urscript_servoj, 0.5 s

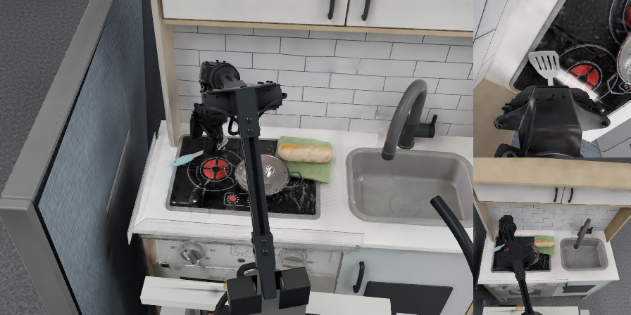R joints 17 38 -8 16 65 62, 368 153 102, -14 19 -97, -80 -60 0, 47. Camera -405 -10 900, 68 9 -73, 12 -99 -1
servoj([0.2994, 0.6570, -0.1419, 0.2742, 1.1375, 1.0863])
rq_move(39)

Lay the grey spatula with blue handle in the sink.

servoj([0.3004, 0.6751, -0.1382, 0.2788, 1.1203, 1.0784])
rq_move(104)
